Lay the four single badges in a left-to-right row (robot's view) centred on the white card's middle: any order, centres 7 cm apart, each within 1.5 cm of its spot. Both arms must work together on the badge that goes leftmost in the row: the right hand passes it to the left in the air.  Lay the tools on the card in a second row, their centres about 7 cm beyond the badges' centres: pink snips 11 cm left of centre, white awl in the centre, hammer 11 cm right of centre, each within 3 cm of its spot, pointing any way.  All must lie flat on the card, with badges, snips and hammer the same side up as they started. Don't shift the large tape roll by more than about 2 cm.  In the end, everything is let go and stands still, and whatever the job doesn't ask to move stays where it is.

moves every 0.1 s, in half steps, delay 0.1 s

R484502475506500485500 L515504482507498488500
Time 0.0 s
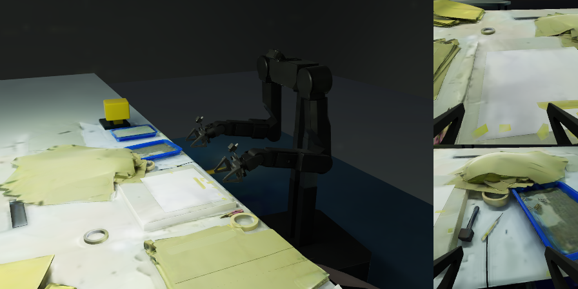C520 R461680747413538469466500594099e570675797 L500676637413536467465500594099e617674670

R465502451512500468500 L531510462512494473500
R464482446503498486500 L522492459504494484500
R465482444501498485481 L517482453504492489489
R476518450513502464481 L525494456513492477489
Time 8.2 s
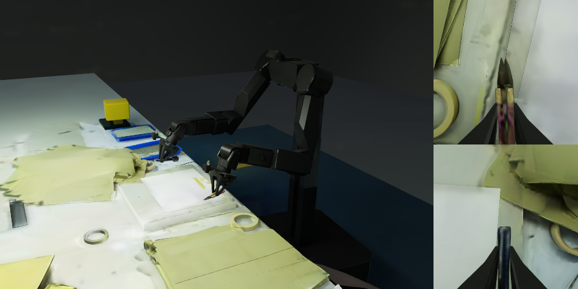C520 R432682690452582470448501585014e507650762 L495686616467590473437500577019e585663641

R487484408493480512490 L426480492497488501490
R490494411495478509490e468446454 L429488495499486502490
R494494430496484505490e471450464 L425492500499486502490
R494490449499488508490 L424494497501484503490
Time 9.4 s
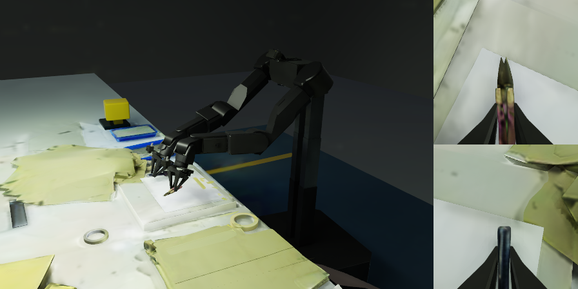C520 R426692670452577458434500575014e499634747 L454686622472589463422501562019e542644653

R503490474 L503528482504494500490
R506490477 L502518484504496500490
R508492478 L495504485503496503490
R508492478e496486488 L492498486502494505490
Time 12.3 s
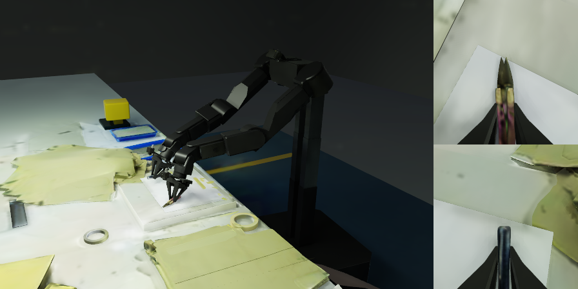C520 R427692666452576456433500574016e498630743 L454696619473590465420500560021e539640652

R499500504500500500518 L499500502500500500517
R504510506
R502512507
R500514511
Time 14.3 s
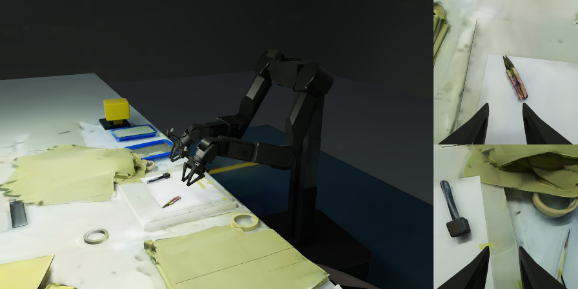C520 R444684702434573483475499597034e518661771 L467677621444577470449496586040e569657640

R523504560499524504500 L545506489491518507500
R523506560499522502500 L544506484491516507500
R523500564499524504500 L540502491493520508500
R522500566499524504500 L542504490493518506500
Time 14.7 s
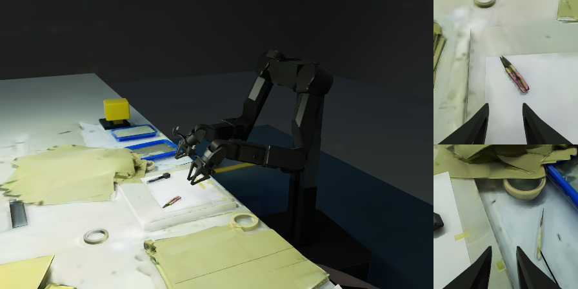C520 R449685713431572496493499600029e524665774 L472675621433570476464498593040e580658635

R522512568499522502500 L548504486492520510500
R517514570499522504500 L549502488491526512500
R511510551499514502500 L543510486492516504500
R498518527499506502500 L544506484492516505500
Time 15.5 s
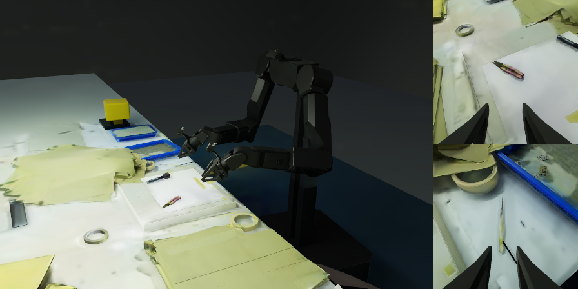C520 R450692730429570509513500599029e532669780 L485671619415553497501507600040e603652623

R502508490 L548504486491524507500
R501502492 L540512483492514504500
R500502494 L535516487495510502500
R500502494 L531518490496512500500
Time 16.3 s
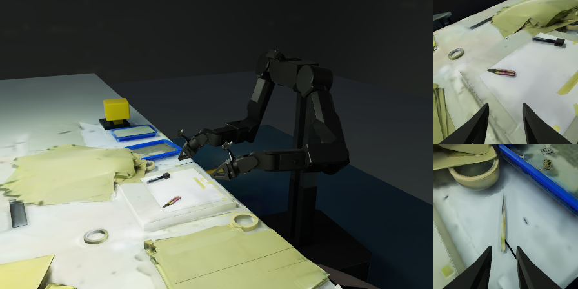C520 R451694729430571509513500599029e532669779 L494666618411542516525517595040e614642615

L527520484494506498500
L525520486495504496500
L518520485498498495500
Re492496505 L514520492
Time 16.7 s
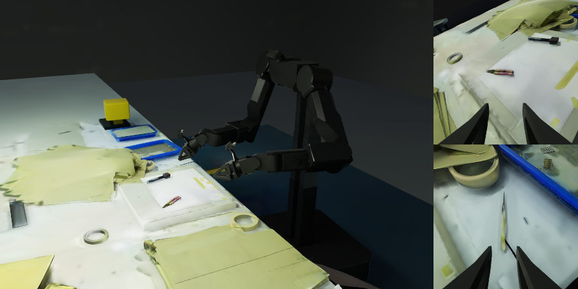C520 R451694729430571509513500599029e532669778 L497666617411540519529520594040e616640613

Re492496505 L513520494
L513520494
L513520494
R500502504 L508516495
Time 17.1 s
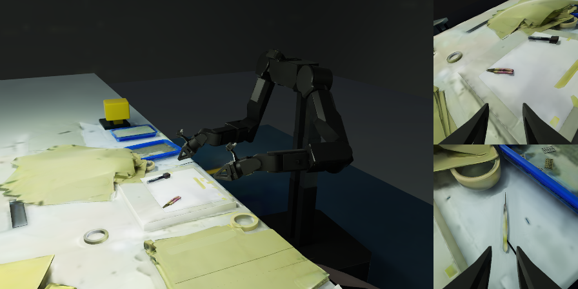C520 R450694728430571508513501599029e531669778 L497667617411541519529520594040e617640613

R500502504 L504506495
R500502504 L501502496
hold
hold
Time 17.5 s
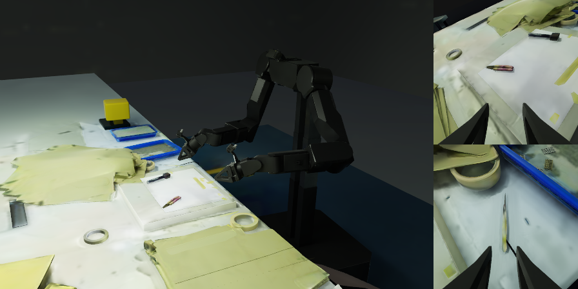C520 R450694729430571509513501599029e531668779 L498668616411542518529520594040e617640613

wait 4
R482516504
R466528505
R464532510
R476514508
R485514501
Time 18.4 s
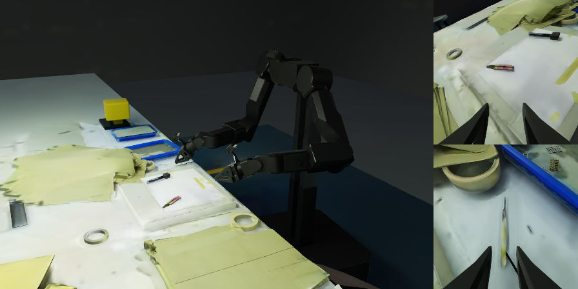C520 R446699730429570509512499599029e529668778 L498669616411542518529520594040e617640613

R486518497
R488520498
R494516493497504497500
R498512489
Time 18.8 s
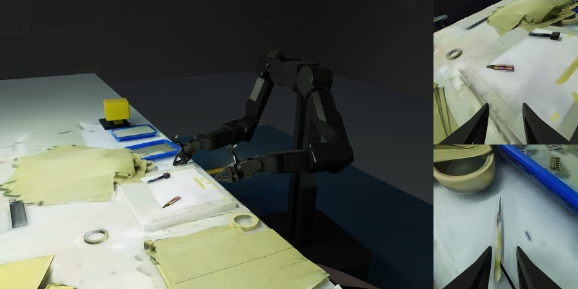C520 R443702731429570510512498599029e529667778 L498669616411542518529520594040e617640613

R499510485
R499510487
R500514489
R503516491
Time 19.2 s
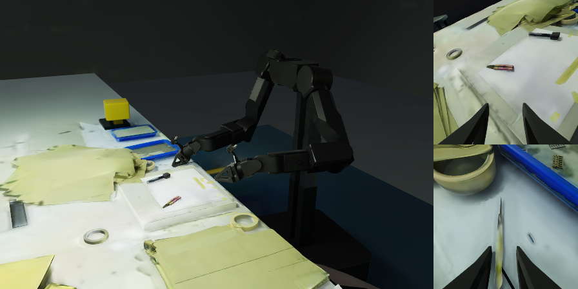C520 R442703731429569510513499599029e528667777 L498669616411542518529520594040e617640613

R507520492498502495500
R507518492498502495471
R508518495496502492471
R506514500498502495486e498498499
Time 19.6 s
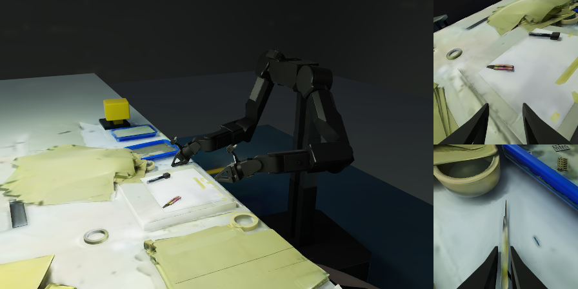C520 R441703729428568509512499599010e528667776 L498669616411542518529520594040e617640613

R507514503498502495500
R507514503
R507514503
R507512503
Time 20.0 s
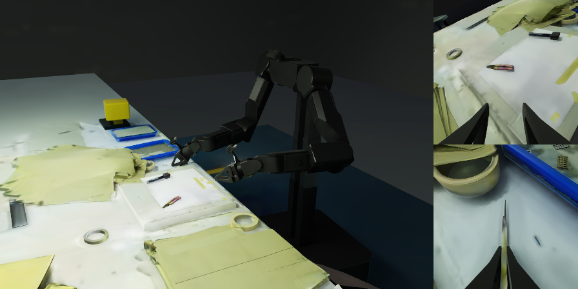C520 R441703729428569509513501599006e528667775 L498669616411542518529520594040e617640613

R507512503
R507512503
R507512503
R507512503
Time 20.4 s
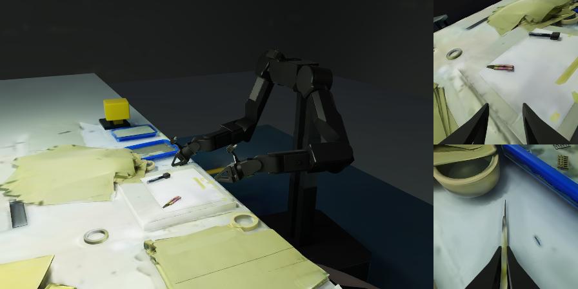C520 R441703729428569509513501599006e528667775 L498669616411542518529520594040e617640613

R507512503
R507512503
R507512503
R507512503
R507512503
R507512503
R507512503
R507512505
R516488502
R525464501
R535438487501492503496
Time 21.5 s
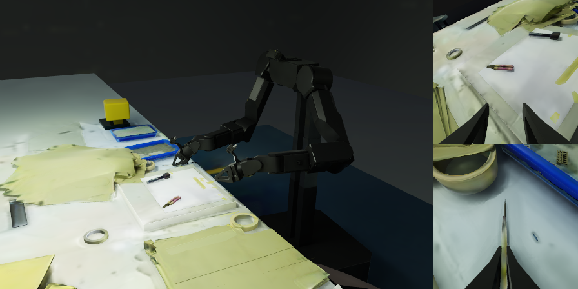C520 R443703730432572510514500599006e527667776 L498669616411542518529520594040e617640613

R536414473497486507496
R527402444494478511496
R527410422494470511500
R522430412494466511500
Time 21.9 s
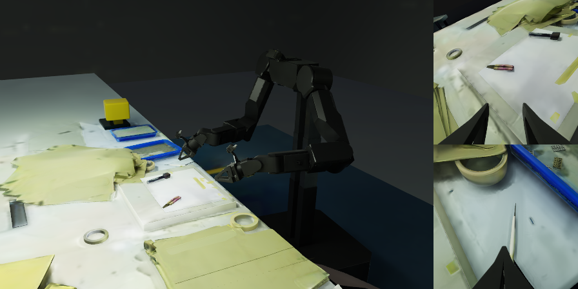C520 R452693725433574504504498600000e528667780 L498669616411542518529520594040e617640613

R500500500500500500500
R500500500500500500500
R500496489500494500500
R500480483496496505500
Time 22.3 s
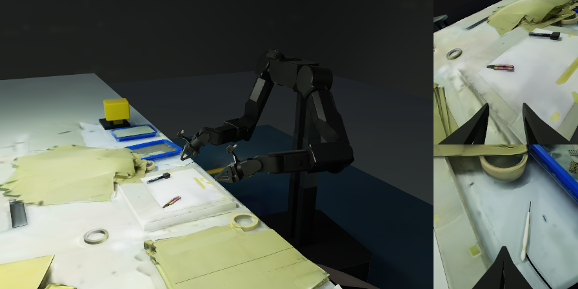C520 R454693721433574500497497600000e527667780 L498669616411542518529520594040e617640613

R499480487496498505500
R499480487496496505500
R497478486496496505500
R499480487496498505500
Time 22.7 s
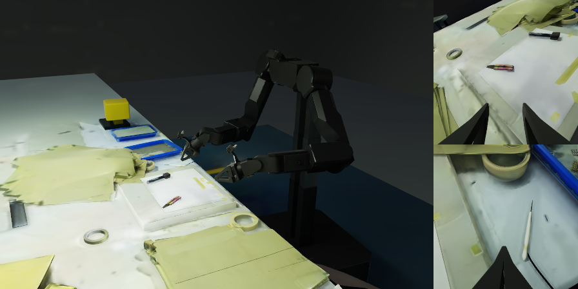C520 R454692720433574499496497600000e527667780 L498669616411542518529520594040e617640613

R498486493
R500492494
R500492496
R499496497
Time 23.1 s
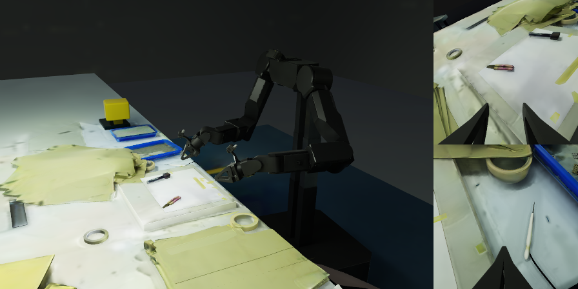C520 R454691719432574498495498600000e527667780 L498669616411542518529520594040e617640613

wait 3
R508486520498510495514
R514474542495522492512
R512464549493524495522
R510468555496522494513
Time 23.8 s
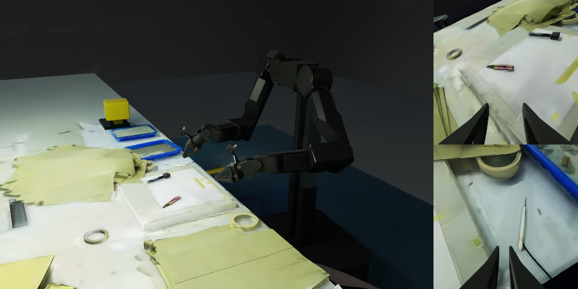C520 R457688722436577502504500600014e527667781 L498669616411542518529520594040e617640613

R500480540499514497507
R496488528498510499500
R500492528499512497500
R491502518500508500500
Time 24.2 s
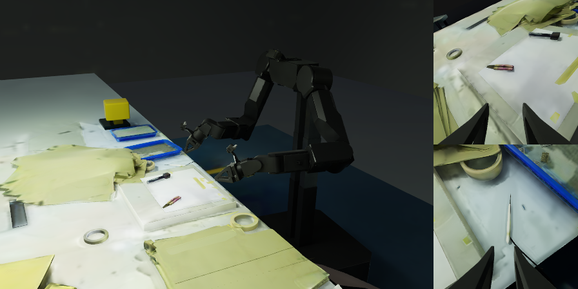C520 R459684728439579506513502599023e527666782 L498669616411542518529520594040e617640613

R485516507e514508490
R488526504e516508485
R499528502498506493500
R504530500498502493500
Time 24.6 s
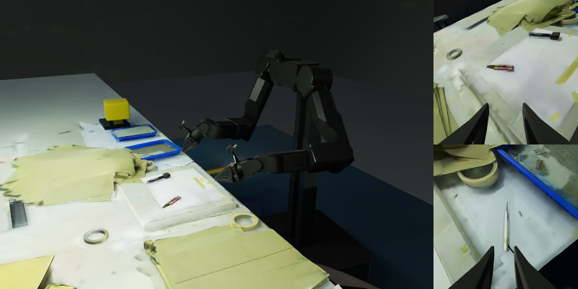C520 R456684729436577507514502599023e527667781 L498669616411542518529520594040e617640613

R500526500
R497528501502504494500
R499528497500504494500
R498526495
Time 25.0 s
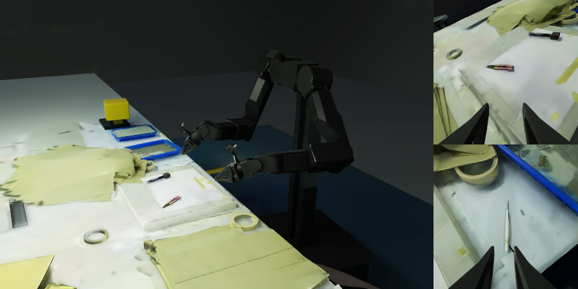C520 R455687728437577508515502599023e528667780 L498669616411542518529520594040e617640613

R496520499
R499516502
R502512501
R502510501
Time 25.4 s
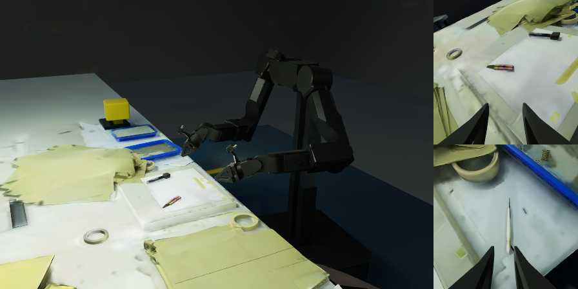C520 R455689728438578508515502599023e529667779 L498669616411542518529520594040e617640613

R502510501
R502510501
R502506501
hold
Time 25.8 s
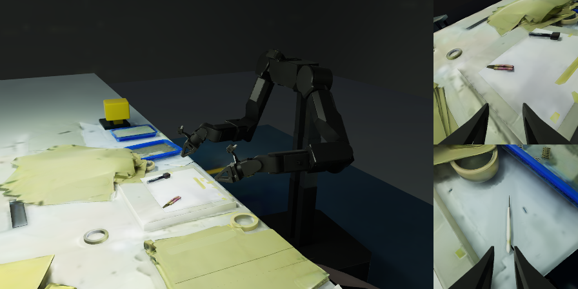C520 R455690728439578508516502599023e529667779 L498669616411542518529520594040e617640613

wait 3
R484518503
R469532503
R468534512
R474524507
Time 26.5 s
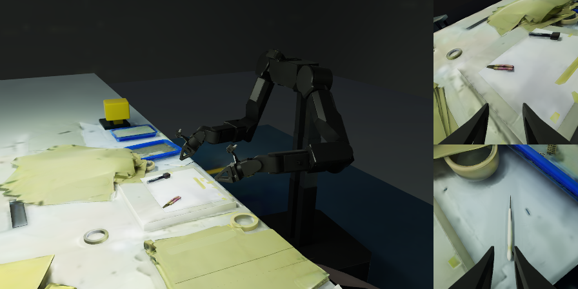C520 R452695728439579507515503599023e529668778 L498669616411542518529520594040e617640613

R482520504
R489518500
R493516502
R493512502
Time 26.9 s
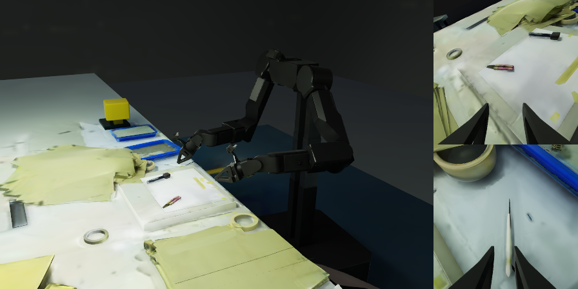C520 R449699729439579508516502599023e529667777 L498669616411542518529520594040e617640613

R496510500
R496510499
R496510499
R497510501
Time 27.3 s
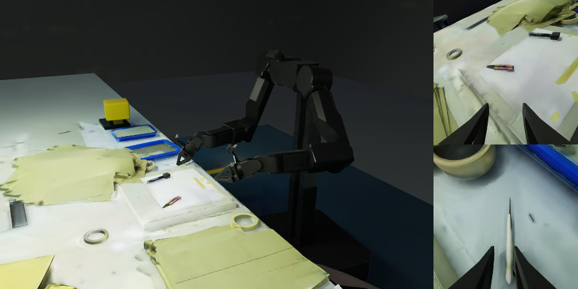C520 R448702729439579508516502599023e529667776 L498669616411542518529520594040e617640613

R497508501
hold
hold
hold
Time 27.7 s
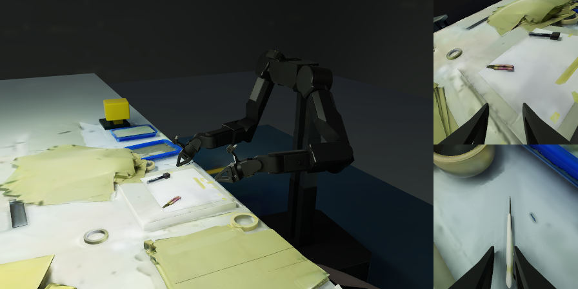C520 R448703729439579508516502599023e529668776 L498669616411542518529520594040e617640613

hold
R500502504503500499500
R503506510
R500508511505500498500
R500508513
R500512513
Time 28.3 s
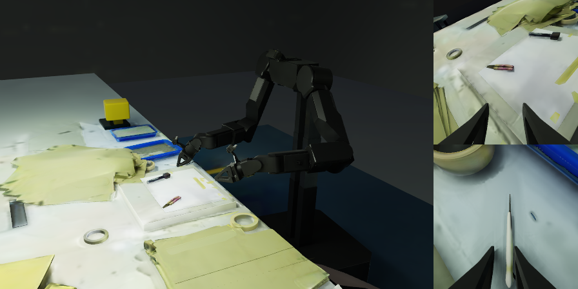C520 R449704729440580508516502599023e529668776 L498669616411542518529520594040e617640613

R500514511
R500512511
R500512511
R500512513
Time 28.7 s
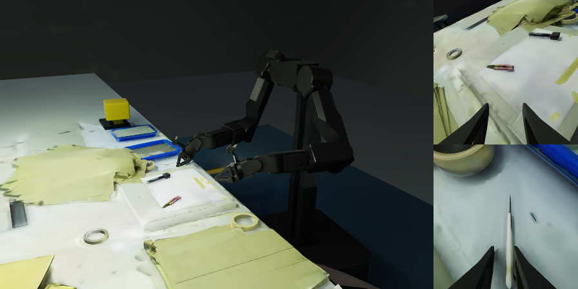C520 R448704729440579509516501599023e529668776 L498669616411542518529520594040e617640613

R500512511
R500512511
R500512511
R500512511
R502512511
R502512511
R500510511
R501510509
R501510509
R501510509
R500502511
R501492509
R501494509
R498496510
R497498509
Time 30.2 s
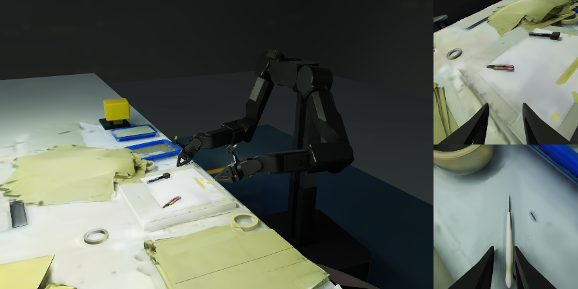C520 R448704729441580509516501599024e529667776 L498669616411542518529520594040e617640613

R497500509
R498500510502500501477
R499500508502500501477
R499500508501500503490
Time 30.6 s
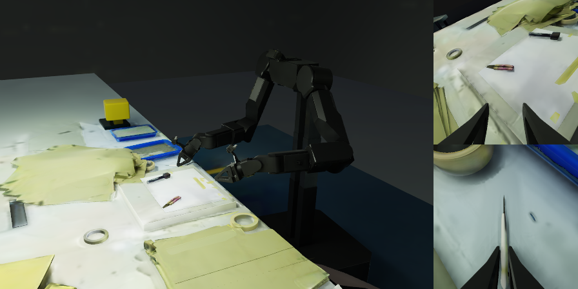C520 R448704729441580509516501599009e529667776 L498669616411542518529520594040e617640613

R499500508502500501494
R502502507502500501494
R499500508502500501494
R499500508
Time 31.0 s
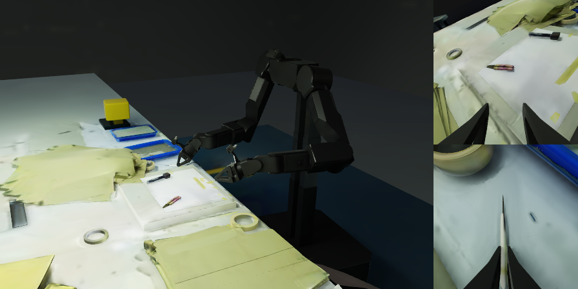C520 R448704729441580509516501599007e529667776 L498669616411542518529520594040e617640613

R499500508
hold
hold
hold
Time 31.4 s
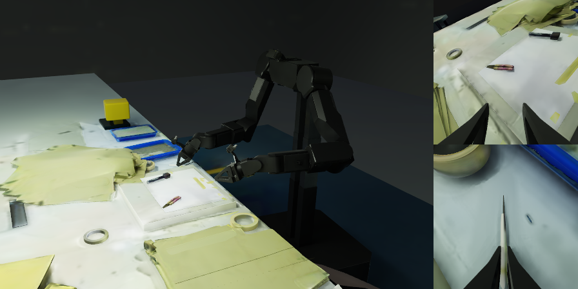C520 R448704730441580510517500599007e528667776 L498669616411542518529520594040e617640613

hold
hold
hold
hold
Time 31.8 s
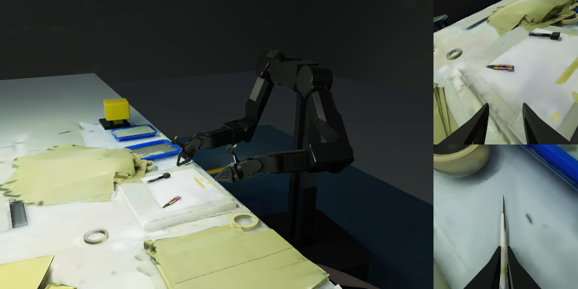C520 R448704730441580510517500599007e528667776 L498669616411542518529520594040e617640613

hold
hold
hold
hold
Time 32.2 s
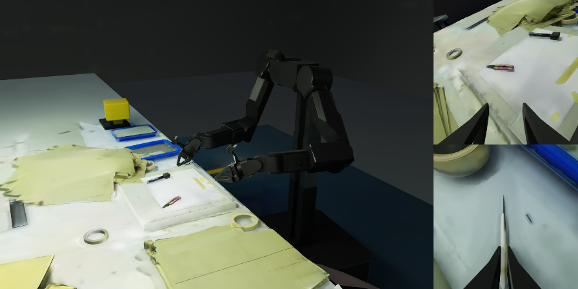C520 R448704730441580510517500599007e529667776 L498669616411542518529520594040e617640613

hold
hold
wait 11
R508474496
R517448495500498500494
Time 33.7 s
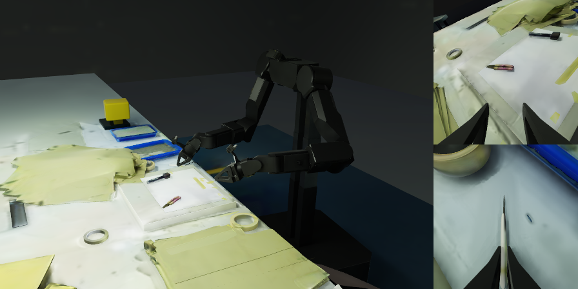C520 R449704730442580510517500599007e528667777 L498669616411542518529520594040e617640613

R519424488498492506494
R515404482496488511494
R513416458496482511494
R514434439496476511494
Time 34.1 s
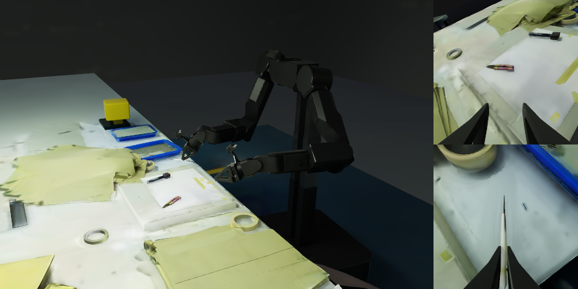C520 R455694728442581507511499599007e528667780 L498669616411542518529520594040e617640613

R511452447495480509494
R503456441495478509494
R499462427495472509494
R500468432493476506494
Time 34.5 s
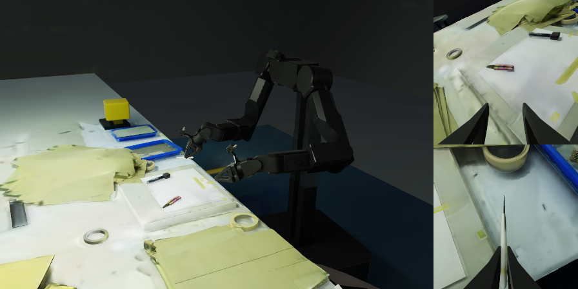C520 R459689719440580498494499600007e527667780 L498669616411542518529520594040e617640613

R491464426493478508494
R485466413493472508494
R487472425493476506494
R485480432495478507494
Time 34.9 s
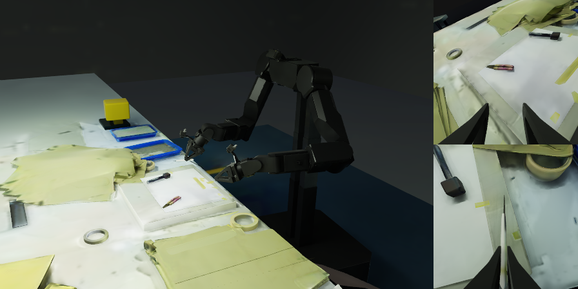C520 R460687705439578484476501597007e525665777 L498669616411542518529520594040e617640613

R485484424496474505494
R487482431496478505494
R486476429493478506494
R486480422496474505494
